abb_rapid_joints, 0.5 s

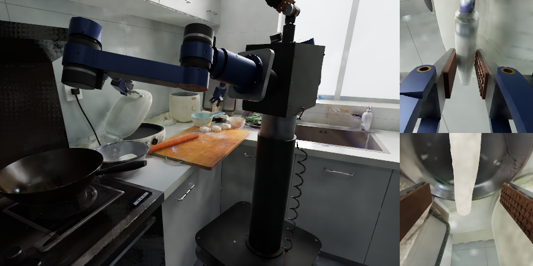R joints -11 42 -66 -97 -50 44, 714 -465 109, 44 -4 -90, 10 100 0, 69. L joints 11 18 -86 15 -21 -2, 679 278 317, 62 -63 -46, -9 53 -84, 20. Camera -453 883 490, 66 -68 -32, -71 -70 0
T_ROB_R: MoveAbsJ [-10.9,42.1,-65.6,-96.8,-49.8,43.6], vmax, fine, tool0;
T_ROB_R: g_MoveTo 69.1;
T_ROB_L: MoveAbsJ [11.2,18.1,-86.3,15.5,-20.7,-2.4], vmax, fine, tool0;
T_ROB_L: g_MoveTo 19.7;

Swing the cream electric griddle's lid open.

T_ROB_R: g_MoveTo 69.7;
T_ROB_L: MoveAbsJ [16.9,13.7,-90.0,-17.4,-22.7,26.7], vmax, fine, tool0;
T_ROB_L: g_MoveTo 0.0;
